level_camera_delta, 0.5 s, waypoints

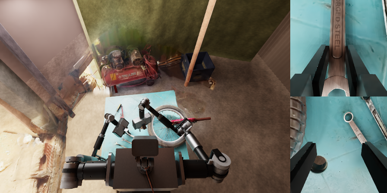R -21 1289 501, 1 98 -22, -86 -10 -49, 40. L -142 1416 500, 57 77 -26, -41 0 -91, 14. Camera 1438, 0 84 55, 100 0 0

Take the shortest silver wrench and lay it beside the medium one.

R500500500500500500499 L499505500500500500512
